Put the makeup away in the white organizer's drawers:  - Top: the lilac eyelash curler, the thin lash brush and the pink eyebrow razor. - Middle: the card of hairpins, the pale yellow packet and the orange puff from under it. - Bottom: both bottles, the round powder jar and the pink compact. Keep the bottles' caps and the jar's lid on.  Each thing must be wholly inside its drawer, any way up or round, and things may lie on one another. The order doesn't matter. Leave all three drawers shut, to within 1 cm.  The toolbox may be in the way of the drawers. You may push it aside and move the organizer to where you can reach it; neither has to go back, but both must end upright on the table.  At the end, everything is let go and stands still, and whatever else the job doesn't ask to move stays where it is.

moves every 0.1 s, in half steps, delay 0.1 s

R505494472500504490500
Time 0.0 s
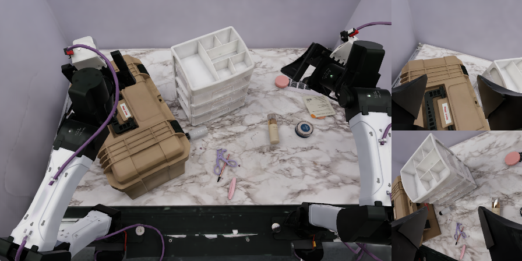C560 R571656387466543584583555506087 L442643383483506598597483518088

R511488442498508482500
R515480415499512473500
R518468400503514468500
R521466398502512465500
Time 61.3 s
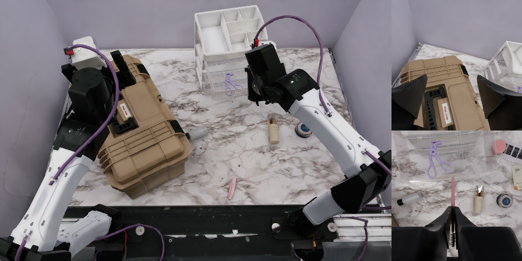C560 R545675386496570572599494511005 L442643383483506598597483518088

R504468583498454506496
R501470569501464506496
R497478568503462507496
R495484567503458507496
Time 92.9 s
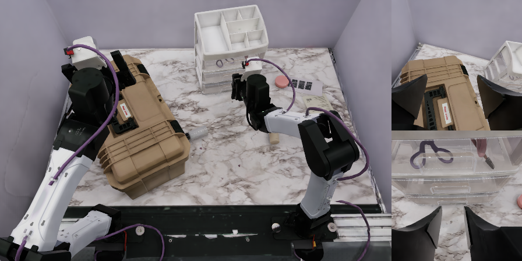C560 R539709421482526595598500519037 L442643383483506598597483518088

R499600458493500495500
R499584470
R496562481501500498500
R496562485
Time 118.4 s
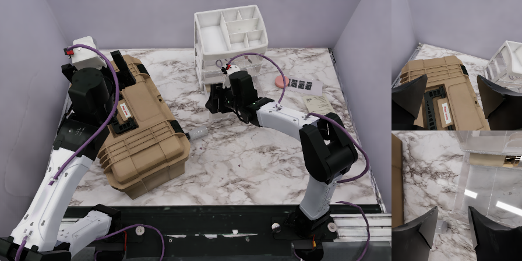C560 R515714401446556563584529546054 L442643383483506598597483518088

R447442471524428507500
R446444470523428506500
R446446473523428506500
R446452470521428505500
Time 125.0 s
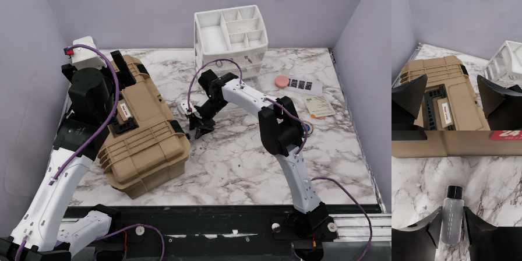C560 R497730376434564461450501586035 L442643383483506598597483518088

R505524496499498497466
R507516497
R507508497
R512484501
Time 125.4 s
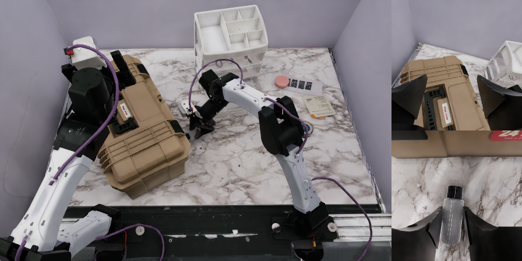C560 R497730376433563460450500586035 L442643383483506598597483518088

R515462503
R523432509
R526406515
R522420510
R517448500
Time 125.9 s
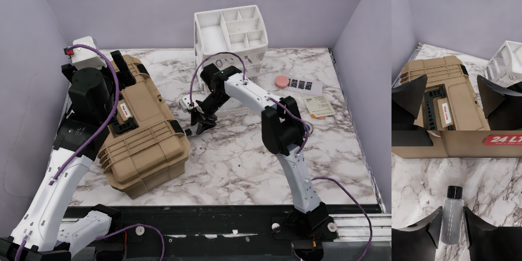C560 R498723379433564461449499586035 L442643383483506598597483518088

R512478486
R505484486
R500484490
R498484496
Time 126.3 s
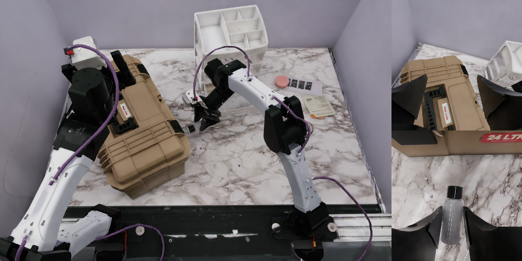C560 R501720379434564461450502587035 L442643383483506598597483518088

R496486499
R494488501
R496492499
R496494499
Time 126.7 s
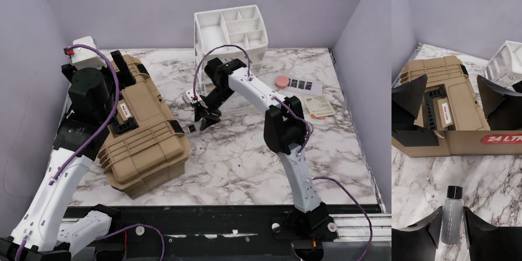C560 R501719379434564460450502586035 L442643383483506598597483518088

R496494499
R497494501
R499494502
R501494503
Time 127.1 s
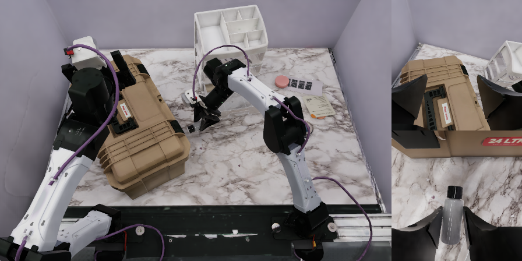C560 R501719378435564460449502586035 L442643383483506598597483518088

R501496503
R501496503
R501496503
R501496503
R499496502
R499496502
R500496500
R500496500
hold
R501496498
R501496498
R514476505505514496490
R525456510510528492490
R544448528517538490490
R554446552522542489490
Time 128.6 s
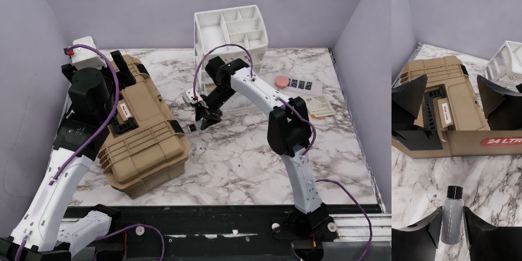C560 R503715378434567465453500588035 L442643383483506598597483518088

R542474556517534490490
R550502568513534487490
R554520573510532485490
R555520572510532485490
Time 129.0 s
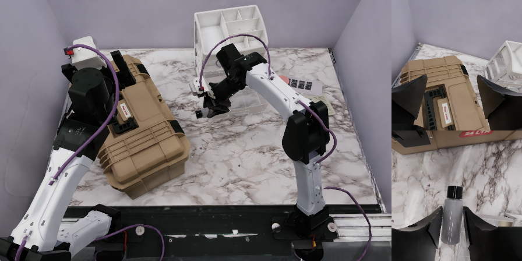C560 R510705386432572486468489594035 L442643383483506598597483518088

R555512579516530487490
R552506587520530489490
R553500592521530490490
R550502600524530490490
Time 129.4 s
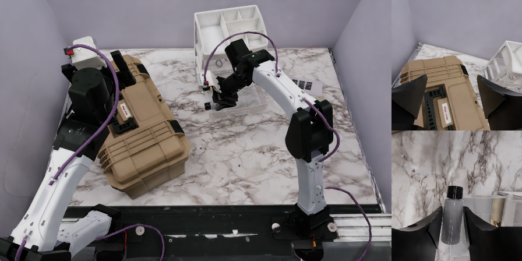C560 R516706393435576497477485596035 L442643383483506598597483518088

R546502609526530491490
R541508613526528491490
R535532611525530488490
R528560607523532487490
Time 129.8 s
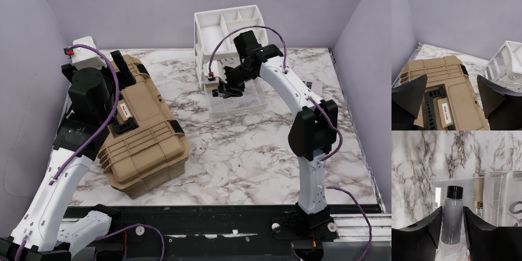C560 R523702405439578514488473596035 L442643383483506598597483518088

R521594582513526487490
R512614557506518492490
R508606537499514494490
R506602531499510497490
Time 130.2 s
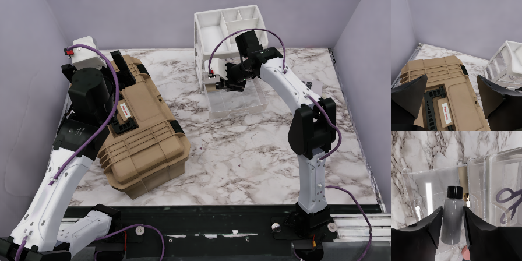C560 R526710414444579525495466594035 L442643383483506598597483518088

R504590529501510498490
R503586527500508500490
R505578525498508499490
R503572524498508499490
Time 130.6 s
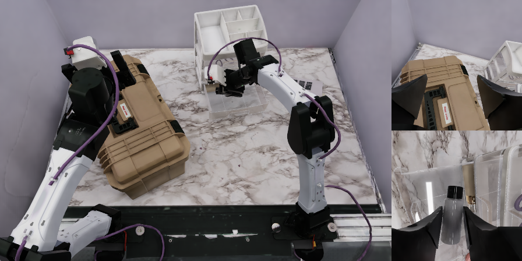C560 R526715414445579526495465594035 L442643383483506598597483518088

R505574521498508499490
R506578516497508498490
R507576515495506497490
R506572516497506498490
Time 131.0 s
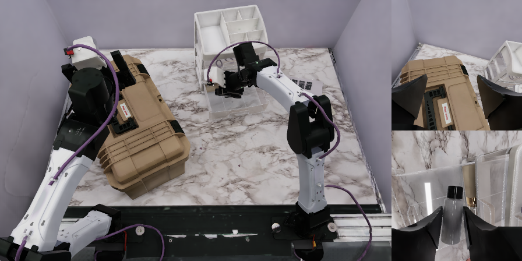C560 R526718415444578527496464593035 L442643383483506598597483518088

R506570516497506498490
R507570515496506499490
R508566513494506498490
R508564513494506498514
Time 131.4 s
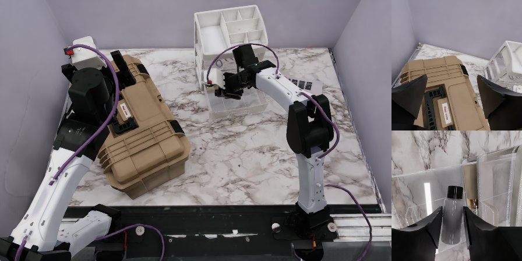C560 R526720416444578528496464593035 L442643383483506598597483518088

R509560511494506498510
R509558511494506498509
R509558508494506498500
R510560507492506497500
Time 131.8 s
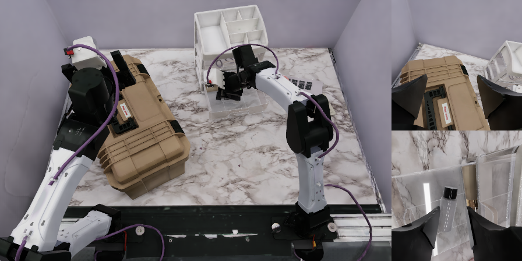C560 R525721416444578528496463593044 L442643383483506598597483518088

R509556504492506497500
R507542500494504498500
R504516501
R502496504
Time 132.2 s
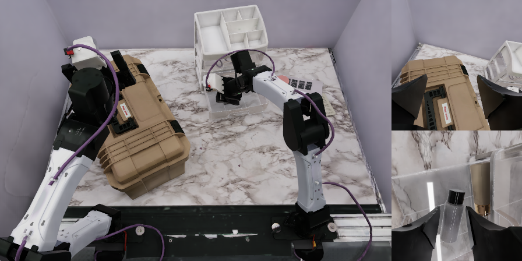C560 R526729416445580526497467594044 L442643383483506598597483518088

R500488507
R501490503
R499490502
R499490502
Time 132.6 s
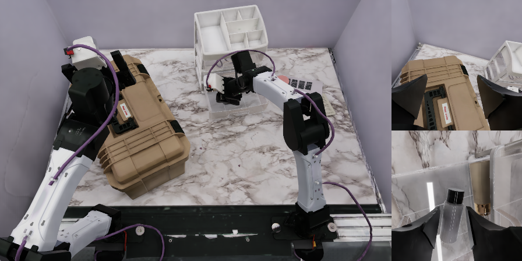C560 R526729417445579527498467594044 L442643383483506598597483518088

R499492502
R501492503
R499492502
R499492502
R499492502
R500492500
R499492502
R499492502
R500492500
R500492500
R500492500
R500492500
R500492500
R500492500
R500494500
R500494500
R499494502
R500496500
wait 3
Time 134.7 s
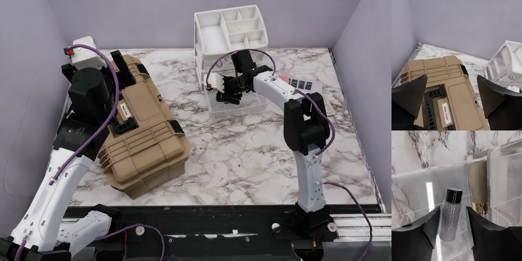C560 R526728417445579527498466594044 L442643383483506598597483518088

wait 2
R500496500
R500488500
R500460500
R499436502
R501416503
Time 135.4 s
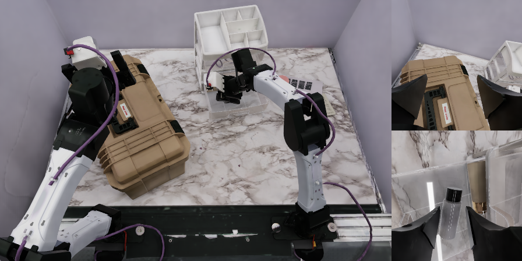C560 R526726417445579527498467594044 L442643383483506598597483518088

R501410498
R531432483495502497500
R559458468491502496500
R582480459487502494500
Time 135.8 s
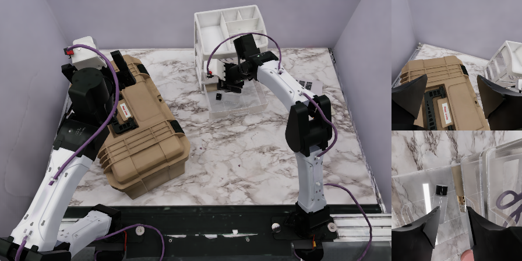C560 R526711418444578530499463593044 L442643383483506598597483518088

R593496457486502495505
R589514452485500494505
R581526446482496495500
R577530444482496495513
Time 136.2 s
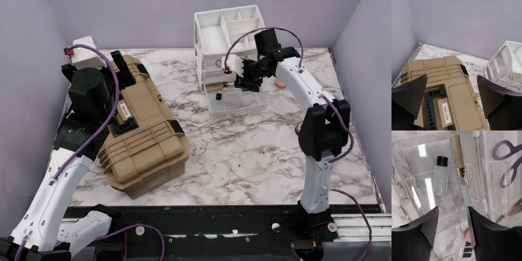C560 R543705415449580532504465594048 L442643383483506598597483518088

R573528443482494495513
R574528442482496495509
R573530443480496494513
R572536441479498495513
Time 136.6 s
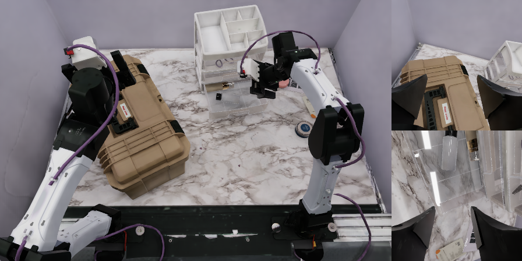C560 R556706409453583529504470595063 L442643383483506598597483518088

R574540439477498494509
R574546434476500493511
R571546435475500490510
R571548435475500490508
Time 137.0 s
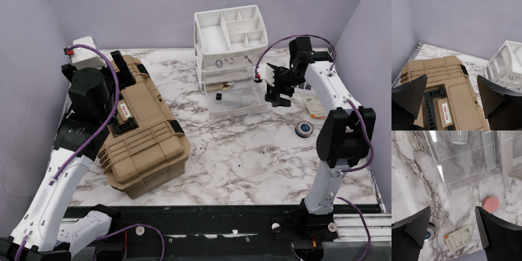C560 R569708403457587525507476597080 L442643383483506598597483518088

R576550436474502489500
R579552435474502489500
R577552434474502489500
R580552433474502489500
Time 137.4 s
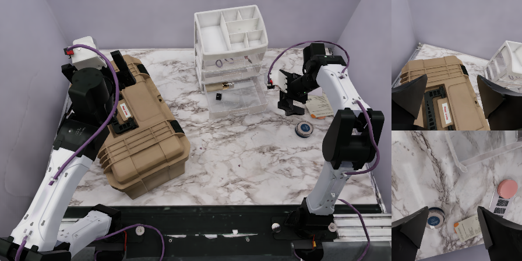C560 R581712397461590519510483598084 L442643383483506598597483518088

R576550436474502489500
R571546439475502490500
R548540448477500494500
R537544453476500496500
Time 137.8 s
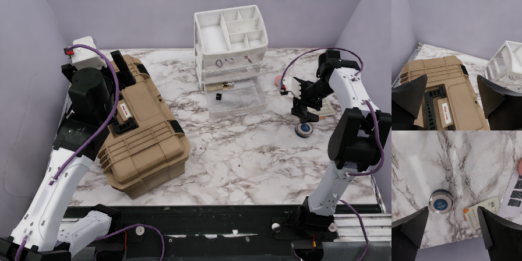C560 R595715391467593515516490598084 L442643383483506598597483518088

R528548456478498497500
R524552458477498499500
R521556459476498500500
R516554463476500500500
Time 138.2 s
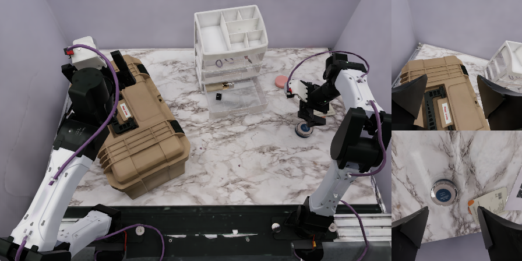C560 R600717389470594513517492598084 L442643383483506598597483518088

R509558465477498501500
R500564468479496502500
R494568469478496504500
R494568474481496504500
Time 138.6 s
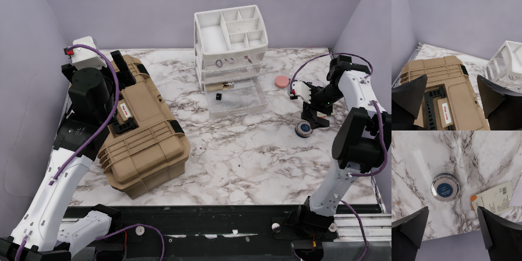C560 R602718387471595512518493598084 L442643383483506598597483518088

R495566479483496503500
R495560482483496503500
R495554482483496503500
R495550482484496501500
